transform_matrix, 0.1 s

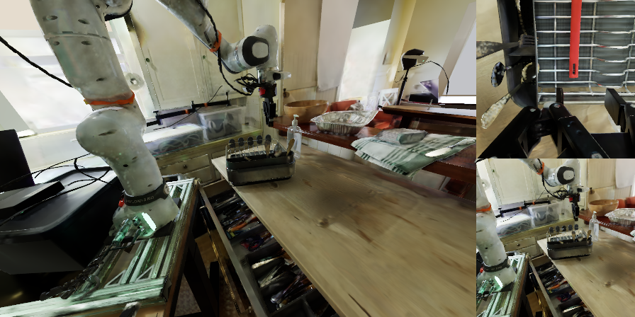R 489 232 280, 1 -1 -100, 5 100 -1, 44. Camera 291 -451 451, 5 90 -43, 99 -11 -11
matrix: -0.999 0.046 0.008 0.489 0.046 0.999 -0.007 0.232 -0.009 -0.006 -1.000 0.280; gripper: 0.044

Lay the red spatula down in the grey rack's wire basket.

matrix: -0.999 0.038 -0.003 0.491 0.038 0.999 0.001 0.235 0.003 0.001 -1.000 0.279
